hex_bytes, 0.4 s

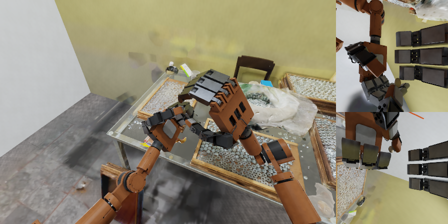R 75 373 414, -56 62 55, -2 65 -76, 57, tips -132 -48 136, -157 -114 133, -134 -143 131, -112 -169 117. L 66 393 442, 57 -70 -44, 82 40 42, 17, tips -135 65 123, -121 93 118, -90 112 118, -65 134 105. Base. Camera 649, 0 67 74, 100 0 0

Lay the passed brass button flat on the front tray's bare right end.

8007C785A8037EC80B7FC800800800800800800800800800800800800800800800800800800DD6800800800800800800800800800800800800800800800
